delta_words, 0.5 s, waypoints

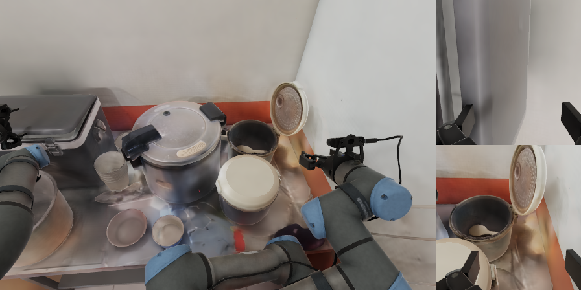R 323 548 476, -5 52 86, 100 -3 7, 88. L -726 564 634, -6 42 91, -3 -91 41, 87. Camera 999, 1 73 68, 100 -1 0

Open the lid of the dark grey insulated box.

L right 1 up 30 away 1 tipaway 21 tipleft 1
